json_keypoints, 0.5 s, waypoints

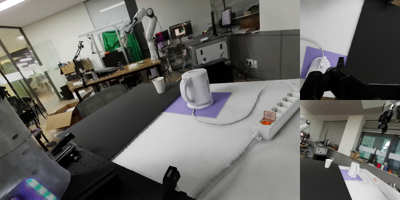R 404 2 558, -5 13 -99, -23 96 14, 87. Camera 26 -420 391, 66 66 -36, 58 -76 -30
{"arm": {"points": [409.9, -13.6, 677.2, 415.9, -49.8, 550.9, 391.2, 53.6, 565.7]}}

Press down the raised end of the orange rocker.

{"arm": {"points": [416.6, -42.3, 640.6, 425.4, -82.0, 515.6, 407.0, 23.2, 527.1]}}
